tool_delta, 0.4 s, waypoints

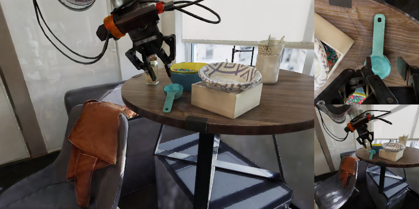R 5 119 515, 32 94 13, -92 27 30, 46. Camera 209, -2 37 93, 100 5 0

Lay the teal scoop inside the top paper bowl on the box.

R505498570500500500501
